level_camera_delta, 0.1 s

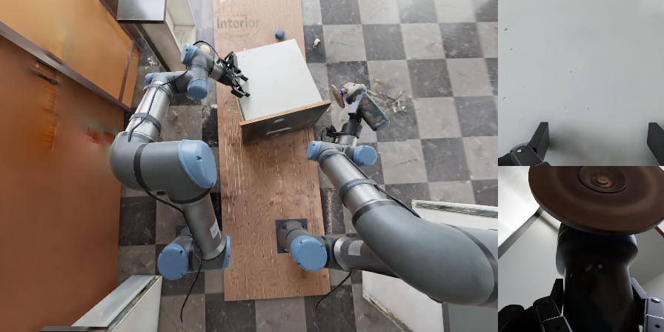R 505 649 365, 31 -11 95, -66 -74 12, 58. L 15 755 486, 77 64 -1, 10 -13 -99, 87. Camera 975, 2 99 12, 100 -2 0

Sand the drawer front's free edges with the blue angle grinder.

R500498503494505510458 L499504498499500500499
